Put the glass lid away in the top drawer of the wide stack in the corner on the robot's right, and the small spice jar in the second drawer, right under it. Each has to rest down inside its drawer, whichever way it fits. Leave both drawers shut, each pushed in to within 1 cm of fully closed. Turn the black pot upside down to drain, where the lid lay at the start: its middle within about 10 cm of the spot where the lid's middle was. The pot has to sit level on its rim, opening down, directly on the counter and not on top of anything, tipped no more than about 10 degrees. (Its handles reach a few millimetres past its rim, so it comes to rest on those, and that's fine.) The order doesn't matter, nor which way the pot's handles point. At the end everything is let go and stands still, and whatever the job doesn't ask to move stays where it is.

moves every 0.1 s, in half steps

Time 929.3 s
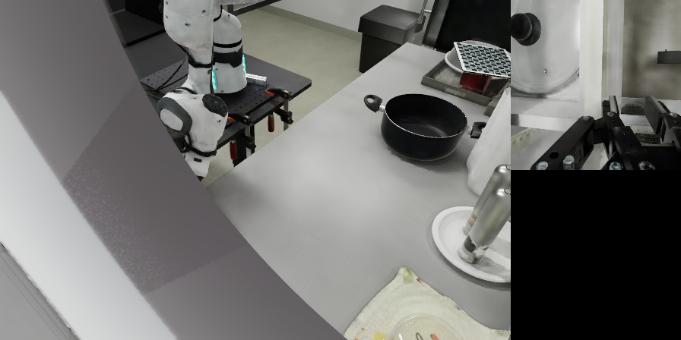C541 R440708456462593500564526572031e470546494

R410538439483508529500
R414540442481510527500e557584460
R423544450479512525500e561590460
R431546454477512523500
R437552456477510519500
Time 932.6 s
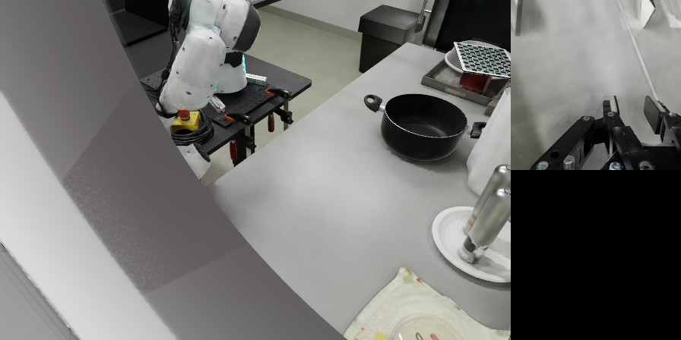C541 R404731440434572477568570522028e474582482

R523492517506500498500
R541488537512502494500
R557472546520500491500
R567460548526496491500
R567440536530488491500
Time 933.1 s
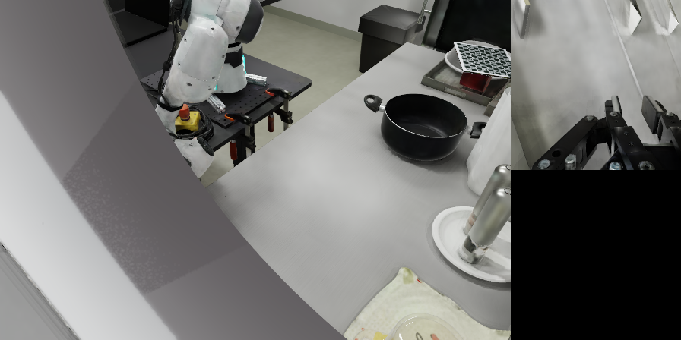C541 R409728444437575482571565527026e476576483

R561426526532482491500
R555412518534478489500
R550404513536474489500
R548400509536472489500
R546398507536468489500e475380547
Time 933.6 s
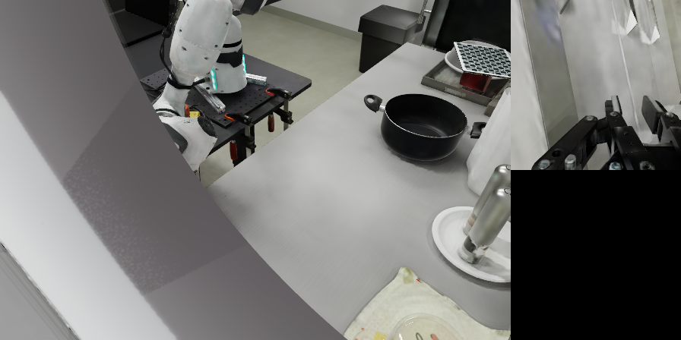C541 R418712444443581488568555549026e478559487

R550398507534466487500e464376555
R554398508534466485500
R562400512532464485500
R566400516530462485500
R579402522526460487500
